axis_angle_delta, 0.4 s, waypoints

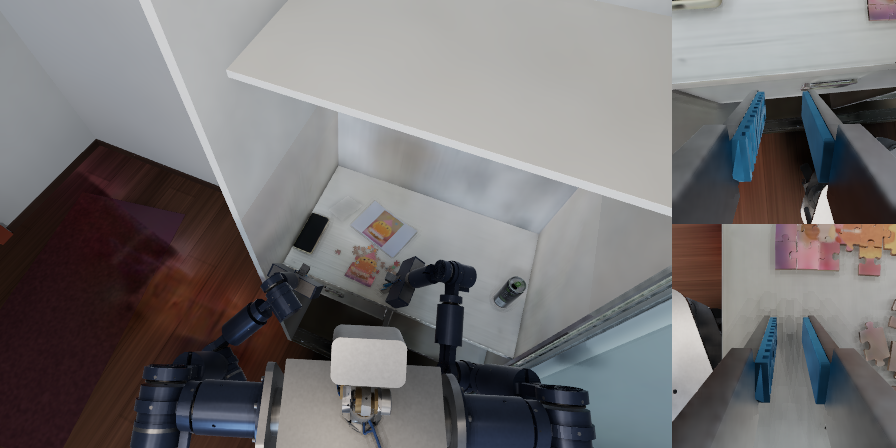R 443 -96 28, 16 43 -89, 92 -39 -2, 16. L 446 170 68, 42 -22 -88, -44 -90 1, 22. Camera -83 37 1326, 51 3 -86, 5 -100 -1

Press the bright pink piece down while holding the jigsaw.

right position: -0.3 1.3 1.1; rotation: -0.07 -0.05 -1.00 10.3; gripper: 1.5
left position: 0.0 0.0 0.0; rotation: 0.24 0.46 -0.85 0.1; gripper: 2.1
